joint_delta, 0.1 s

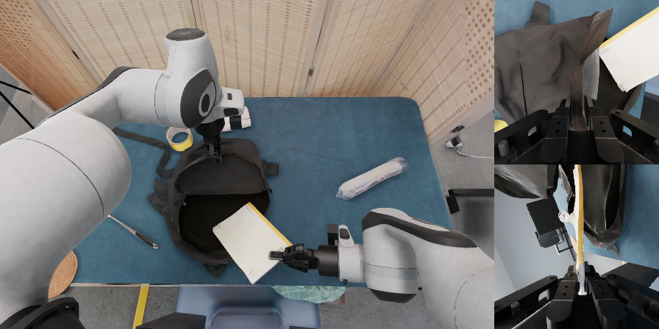R joints -29 4 22 -163 80 106 -104, 288 -60 144, 0 96 -28, -30 -27 -92, 5. L joints -5 10 -6 -112 -7 110 27, 525 123 243, -22 -9 -97, -96 -16 24, 15. Camera 216 2 888, 41 5 -91, 10 -99 -1

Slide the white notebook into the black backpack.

R544513544502631550501496 L500500500500500500500485
